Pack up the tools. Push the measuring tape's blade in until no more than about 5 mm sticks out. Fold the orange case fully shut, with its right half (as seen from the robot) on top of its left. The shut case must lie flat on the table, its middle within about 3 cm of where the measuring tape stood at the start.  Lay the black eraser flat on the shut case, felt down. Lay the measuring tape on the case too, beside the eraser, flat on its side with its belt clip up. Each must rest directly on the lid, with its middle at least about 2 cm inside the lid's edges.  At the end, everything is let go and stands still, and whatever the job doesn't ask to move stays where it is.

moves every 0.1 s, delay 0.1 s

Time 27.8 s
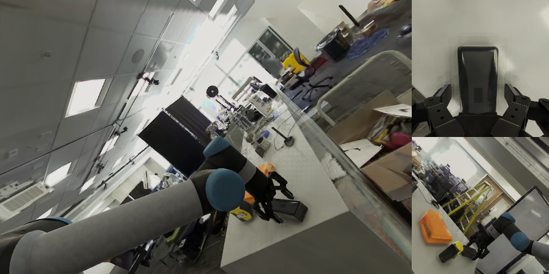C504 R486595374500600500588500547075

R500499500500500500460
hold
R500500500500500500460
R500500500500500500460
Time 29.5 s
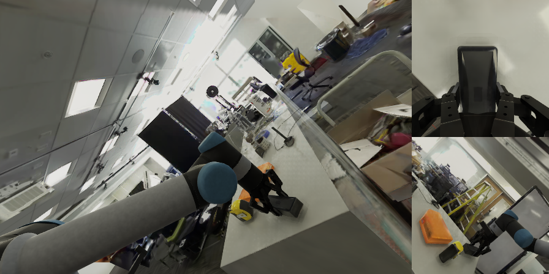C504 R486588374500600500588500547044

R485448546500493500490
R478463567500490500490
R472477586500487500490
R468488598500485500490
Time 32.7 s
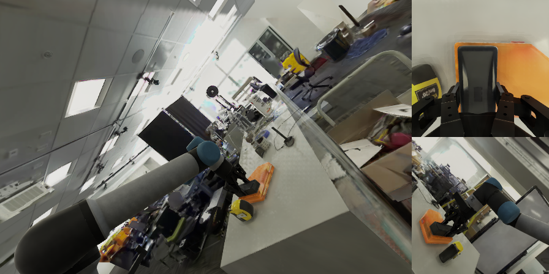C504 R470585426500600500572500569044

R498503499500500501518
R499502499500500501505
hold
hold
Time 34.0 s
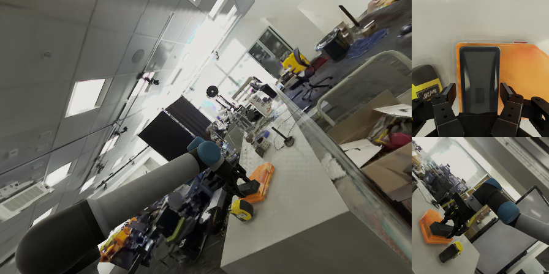C504 R469585425499600500572501569062

R493443493507509500522
R487444486512518500522
R479457476520529501522
R472469468526538502522
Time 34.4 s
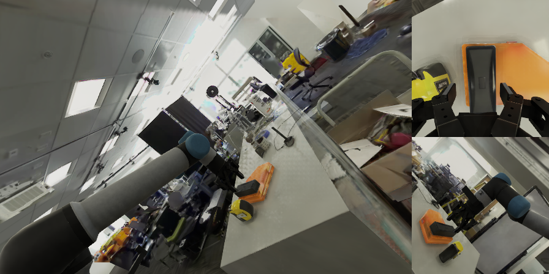C504 R468574424499600504576498565067

R468479462530545503514
R465484458533548503500
R463487457534550503500
R463489456534551503500
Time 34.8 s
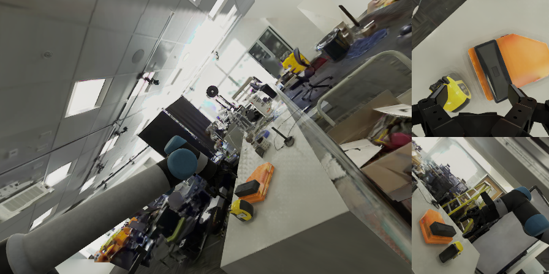C504 R461568415502596527594489533085

R465498458535551503500
R468506460535551503500
R474520467533548503500
R479532473532545503500
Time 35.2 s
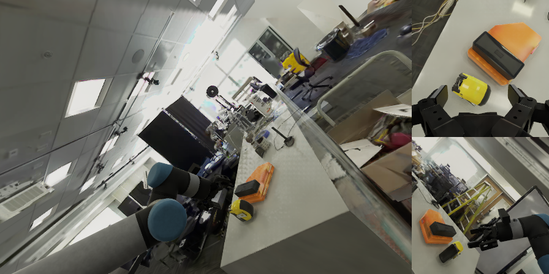C504 R453567406517586549598488487085

R485532480526537503500
R489529485520529502500
R492519490513519502500
R495512494508511501500
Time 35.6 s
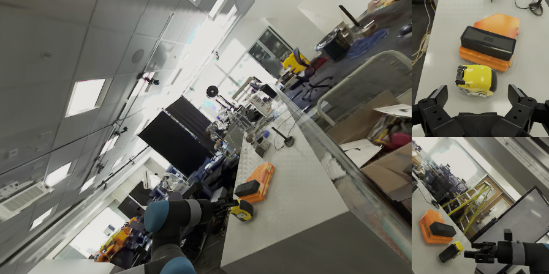C504 R450575400533574559589497454085

R497506497504506501500
R498503498502503500500
R498502499
R499501499
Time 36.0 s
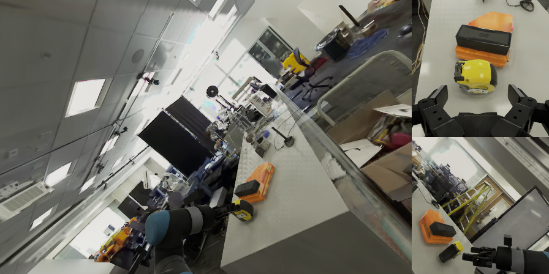C504 R449577399537571560585500448085

hold
hold
hold
hold
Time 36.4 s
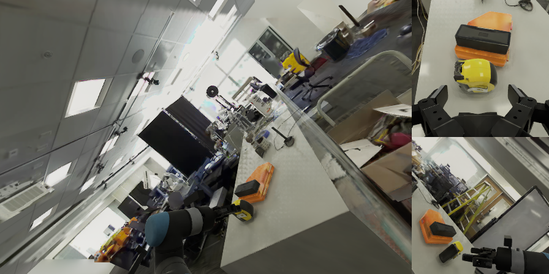C504 R449577399537571560585500447085

hold
R502505505
R504510509
R507515514
R510518517
R512519518
R513520519
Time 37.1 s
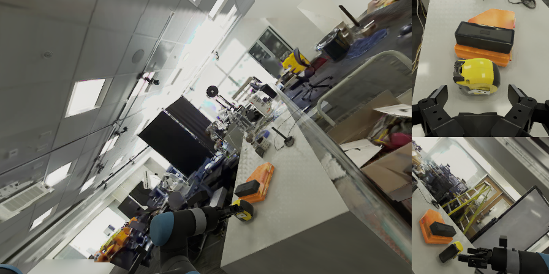C504 R450581402537571560585500447085

R513520519
R513519519
R512518518
R512516517
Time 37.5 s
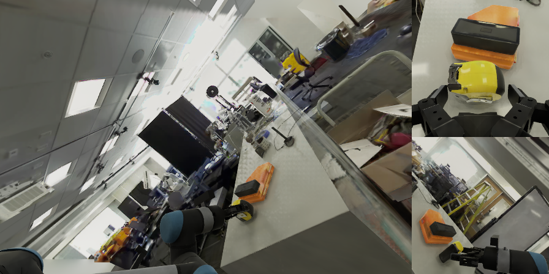C504 R452586406537571560585500447085

R509511513
R507507509
R505503505
R503501503
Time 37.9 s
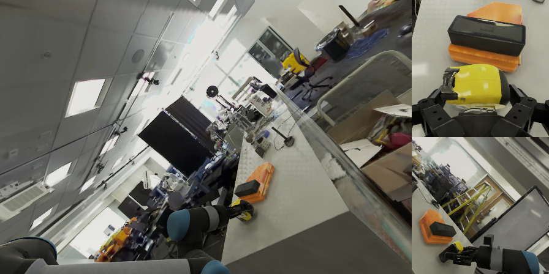C504 R454589409537571560585500447085

R502499502
R502499502
R502498501
R502498501
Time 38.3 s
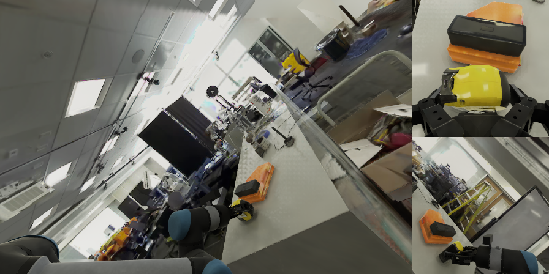C504 R455590409537571560585500447085

hold
hold
hold
hold
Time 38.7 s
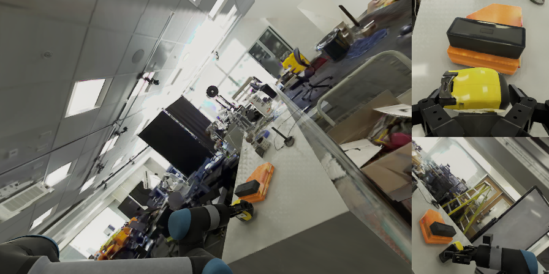C504 R455589410537571560585500447085

hold
R499501499500500500460
R499501499500500500460
R499500499500500500460
R499500499
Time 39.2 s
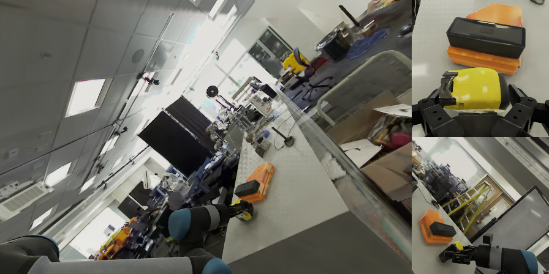C504 R455589410537571560585500447080

R499501500500500500460
R499501500500500500460
R500501500500500500460
hold
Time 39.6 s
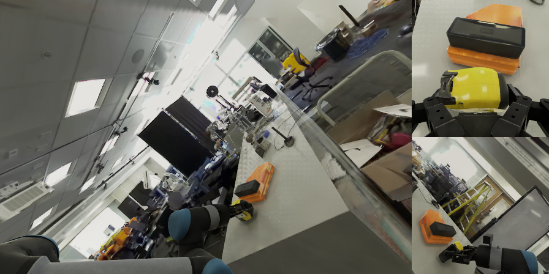C504 R455589410537571560585500447076

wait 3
R500495500500502503490
R500489500499504505490
R499472499499509512490
R500454500498514518490
R502435502497521527490
R504422504496526534490
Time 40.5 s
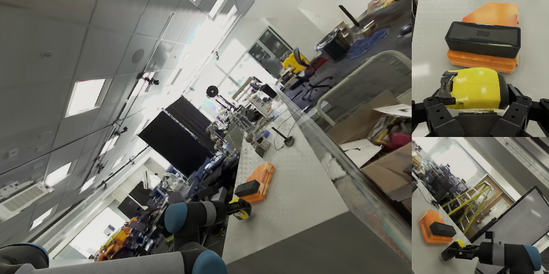C504 R455585409534575557581507442076

R511429512495531540490
R517439518495534544490
R525458526494536546490
R532474533494537547490
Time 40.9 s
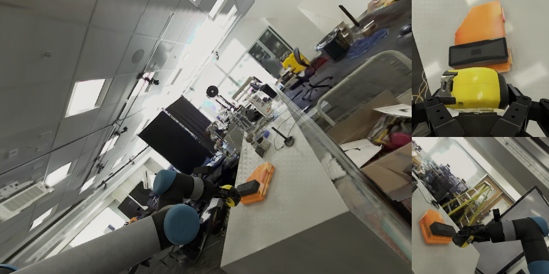C504 R458570412521586546559527424076

R537486538494537548490
R540493540494538548490
R542497542494538549490
R543499543494538549490
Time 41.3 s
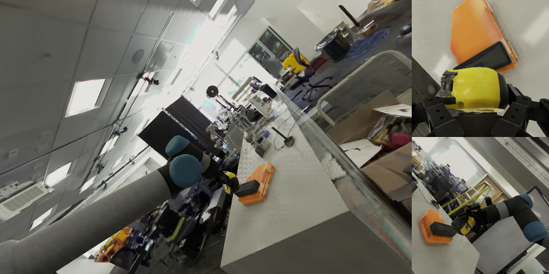C504 R466566420497592539519538410076

R544500543494538549490
R544500543494538549490
R543503542494537549490
R542506541494537549490
